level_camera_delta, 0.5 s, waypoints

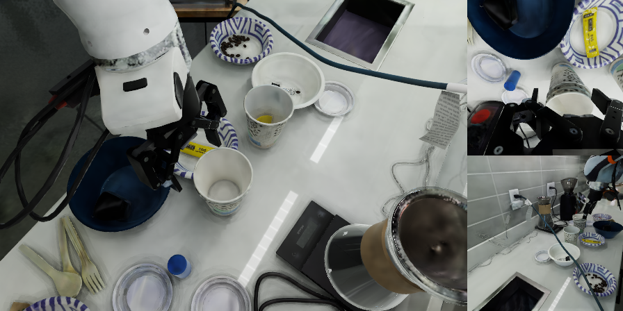R -53 403 190, 18 97 -17, 59 4 81, 88. Camera 540, 0 89 46, 100 0 0

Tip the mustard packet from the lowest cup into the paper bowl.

R515523597477495459501
